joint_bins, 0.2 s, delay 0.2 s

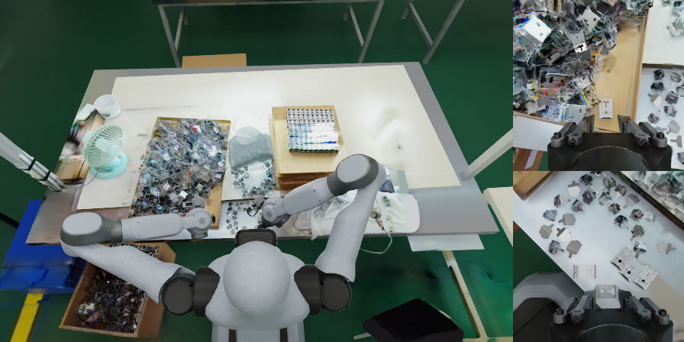R joints -123 -70 72 123 144 -22 30, 325 -38 40, 12 12 -99, 69 -72 0, 34. L joints 128 27 -75 -136 -143 0 -65, 361 218 76, 39 4 -92, 11 -99 0, 35. Camera -135 -1 1319, 52 -1 -86, -3 -100 -1

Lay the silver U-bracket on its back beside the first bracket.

128 128 128 128 128 128 128 0 130 129 128 129 129 127 129 103
